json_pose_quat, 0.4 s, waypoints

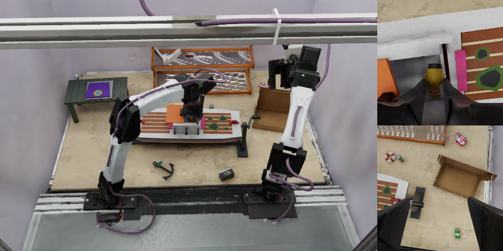R 279 -342 363, 85 12 -52, 15 -99 0, 87. L 279 -20 163, 44 -6 -89, -18 -98 -2, 24. Camera -638 29 1172, 66 -2 -75, -4 -100 0
{"right": {"position": [0.279, -0.342, 0.363], "rotation": [0.035, -0.869, -0.064, -0.490], "gripper": 0.087}, "left": {"position": [0.279, -0.020, 0.163], "rotation": [0.012, 0.969, -0.090, 0.231], "gripper": 0.024}}

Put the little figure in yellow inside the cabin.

{"right": {"position": [0.279, -0.341, 0.363], "rotation": [0.035, -0.869, -0.061, -0.489]}, "left": {"position": [0.279, -0.018, 0.159], "rotation": [0.022, 0.966, -0.087, 0.241], "gripper": 0.000}}
